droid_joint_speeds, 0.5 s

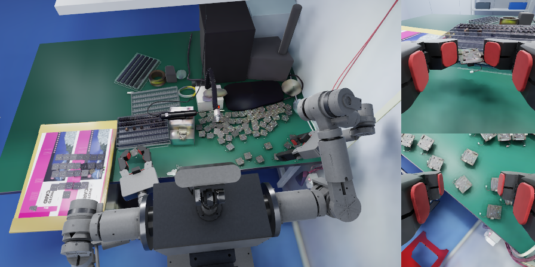R joints 30 96 22 108 -96 -83 45, 368 -462 110, 33 27 -90, 63 -78 -1, 106. L joints 92 70 -11 -100 74 91 -101, 468 365 81, 94 24 -24, 24 -97 -6, 17. Camera -160 24 1284, 50 -3 -87, -10 -99 -2

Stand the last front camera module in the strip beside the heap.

[0.00, 0.00, 0.00, 0.00, 0.00, 0.00, 0.00, 0.00, -0.12, -0.45, 0.49, -0.08, 0.39, -0.78, -0.51, 0.93]
